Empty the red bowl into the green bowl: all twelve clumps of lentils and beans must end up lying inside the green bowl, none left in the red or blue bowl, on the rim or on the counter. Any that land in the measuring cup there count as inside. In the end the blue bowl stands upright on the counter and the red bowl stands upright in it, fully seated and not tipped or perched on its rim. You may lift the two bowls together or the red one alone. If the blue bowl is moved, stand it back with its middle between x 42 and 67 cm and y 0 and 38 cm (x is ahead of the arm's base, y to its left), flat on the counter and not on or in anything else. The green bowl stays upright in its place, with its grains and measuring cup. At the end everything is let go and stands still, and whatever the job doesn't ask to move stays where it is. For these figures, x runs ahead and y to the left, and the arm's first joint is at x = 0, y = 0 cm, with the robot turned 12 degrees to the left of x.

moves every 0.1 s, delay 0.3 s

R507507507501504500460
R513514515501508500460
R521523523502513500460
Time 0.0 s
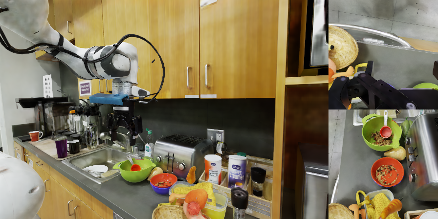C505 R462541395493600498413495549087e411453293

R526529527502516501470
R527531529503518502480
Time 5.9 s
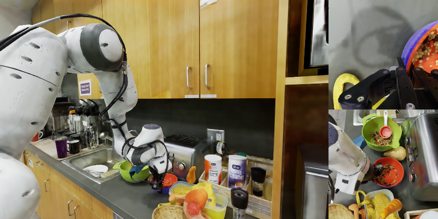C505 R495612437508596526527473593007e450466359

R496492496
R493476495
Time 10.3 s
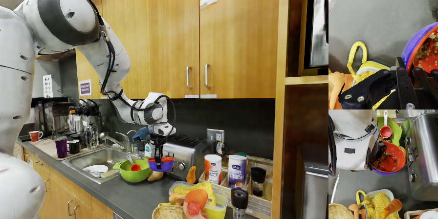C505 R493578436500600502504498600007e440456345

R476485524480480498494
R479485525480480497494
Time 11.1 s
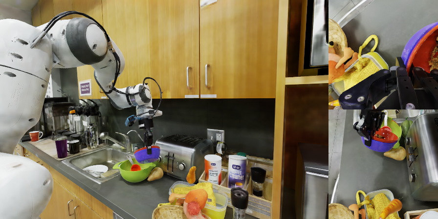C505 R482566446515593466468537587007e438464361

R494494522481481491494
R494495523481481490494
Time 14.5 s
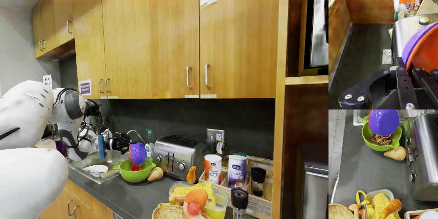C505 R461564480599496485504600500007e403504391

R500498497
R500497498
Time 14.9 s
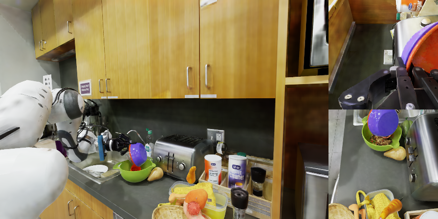C505 R460564479599494486506600499007e402503391

hold
hold
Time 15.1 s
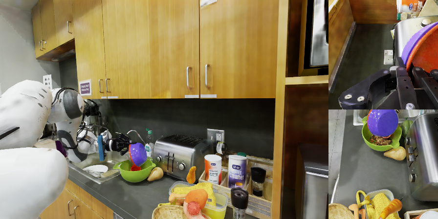C505 R460564479599494486506600499007e402503390

R500502501
R500502501
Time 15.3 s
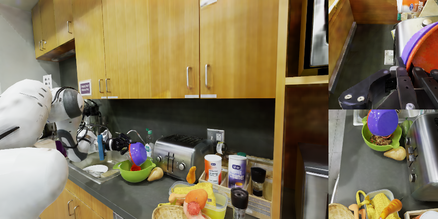C505 R460563479599494486506600499007e402502390

R500502501
R500502501
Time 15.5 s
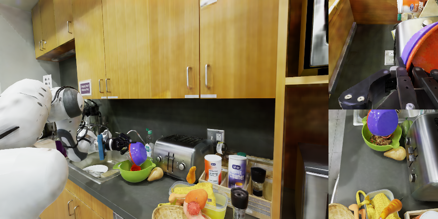C505 R460563479599494486506600499007e402502390

R500502501
R504500501501503505494
R509499500502506509494
R516497497503511515494
R522496495504515520494
R525496494505517524494
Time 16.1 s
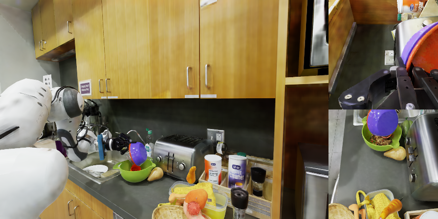C505 R461563478599495485505600499007e403502390

R524497493505517526494
R522500491506517526494
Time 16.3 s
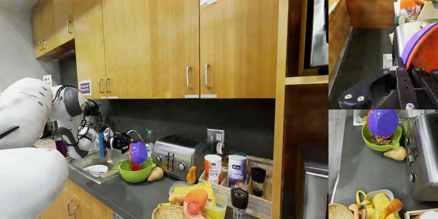C505 R464562477598501479499600502007e405500390

R519502489507517525494
R516504487508517524494
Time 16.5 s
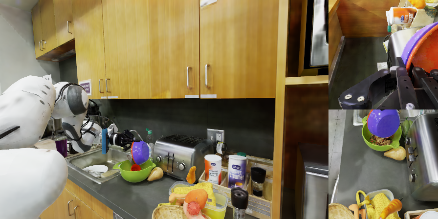C505 R468560475595512470489599506007e409498390

R514505486508517524494
R511506484509517523494
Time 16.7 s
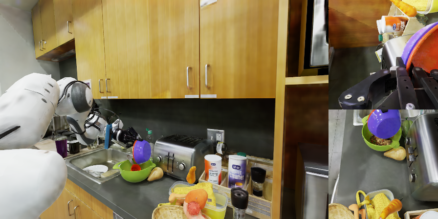C505 R472559473590524463479597511007e413496390

R509506482510517523494
R507506481512517522494
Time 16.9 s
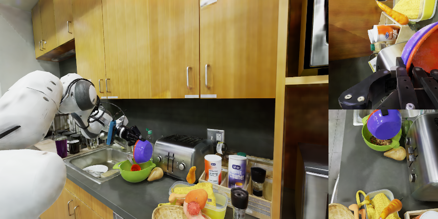C505 R475559470583534456471594518007e417494389

R505506480514517521494
R503507478515518519494
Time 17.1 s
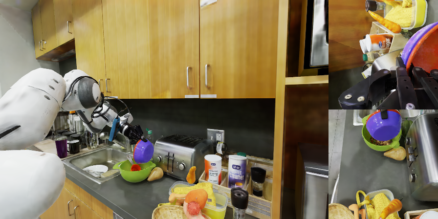C505 R477559466575544451463590525007e421491388

R501508475515518518494
R500509474516518517494
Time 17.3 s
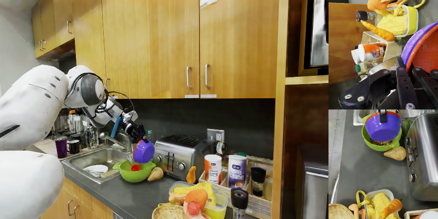C505 R479560464566554448458584534007e425488386

R499509474516518517494
R499509474517518516494
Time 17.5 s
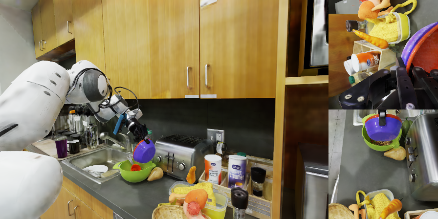C505 R480560460556563447455577544007e428485384

R499508474517519515494
R499508475518519514494
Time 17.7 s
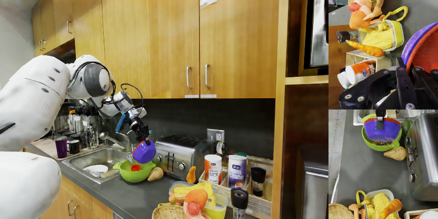C505 R481561457547571447454570554007e432480380

R498509476519519513494
R497510477519519512494
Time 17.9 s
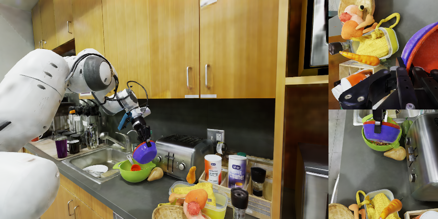C505 R482563454537578450455562564007e434476376

R496511477520519511494
R497514477520520510494
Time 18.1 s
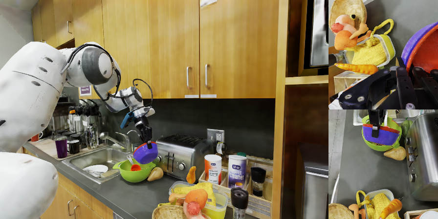C505 R483564450528584454458554573007e437471371

R499515476520520509494
R504516474520520507494
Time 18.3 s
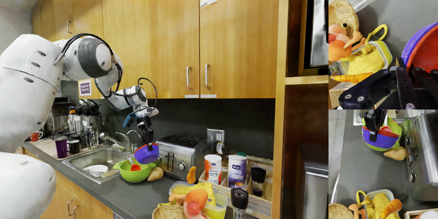C505 R483566447519589460463545581007e438467366

R509516472521521506494
R513516472521521505494
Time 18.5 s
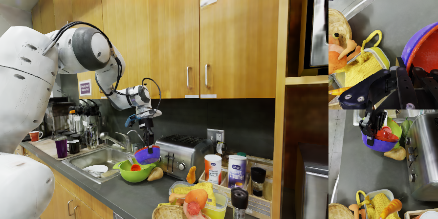C505 R483568444512594467469535588007e439463360

R515515471521521505494
R513515475521521504494
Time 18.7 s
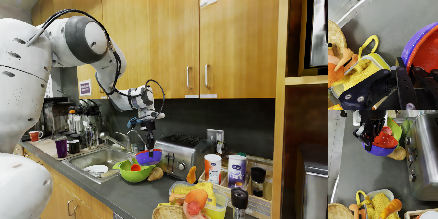C505 R485572441507597475477526594007e439460355

R511514479522521503494
R505516486522521501494
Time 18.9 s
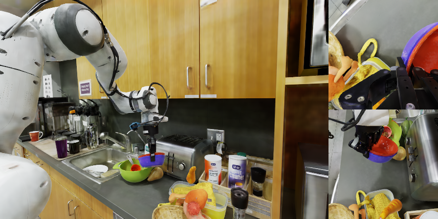C505 R487575436503599484487516598007e439458349

R500517490522521500494
R496522496521521499494
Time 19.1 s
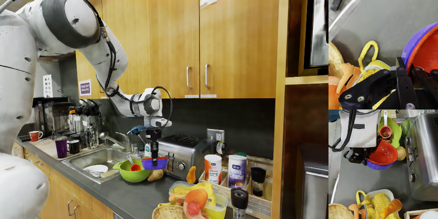C505 R490579432501600494496506600007e439456345

R494526499521521498494
R497532501516516498494
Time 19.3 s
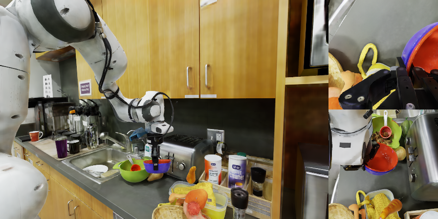C505 R490582430501600504506496600007e438454341

R499537503512512498494
R502537507508508499494
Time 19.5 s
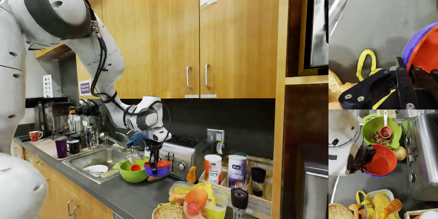C505 R489587429503599514516485598007e438454340

R506536510505505499494
R509532511503502499494
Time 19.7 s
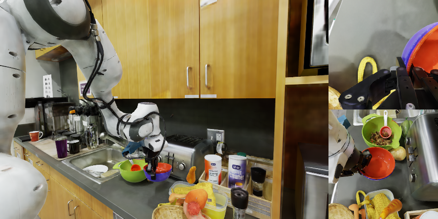C505 R487593428505598520523479595007e438454341

R512527511
R513519512
